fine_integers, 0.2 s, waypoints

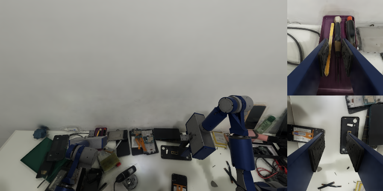R 420 -182 156, 2 25 -97, 100 -7 0, 35. L 551 268 40, 65 4 -76, 6 -100 0, 21. Base. Camera 116 1 748, 75 0 -66, 0 -100 0
42021,-18248,15626,-21588,-20172,-2772,3512,55085,26812,3965,-29319,-825,-10742,2131,0,0,0

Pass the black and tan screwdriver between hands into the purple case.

42027,-18248,15631,-21589,-20172,-2773,3508,54757,26962,6786,-29281,-839,-10843,3416,-2,-1,5
